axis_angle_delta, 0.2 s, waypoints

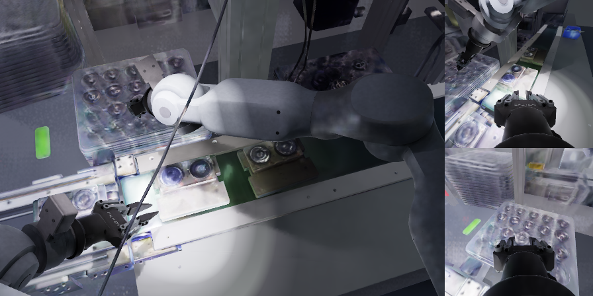R 744 108 38, 66 25 -71, 35 -94 0, 43. L 435 133 69, 33 -70 -64, -90 -43 0, 21. Camera 120 76 778, 50 -15 -85, -28 -96 0

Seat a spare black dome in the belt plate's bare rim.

right position: 0.2 -0.2 0.3; rotation: 0.04 -0.77 -0.64 0.4; gripper: 3.6
left position: 0.0 0.0 0.0; rotation: 0.35 -0.70 -0.62 0.1; gripper: 2.0
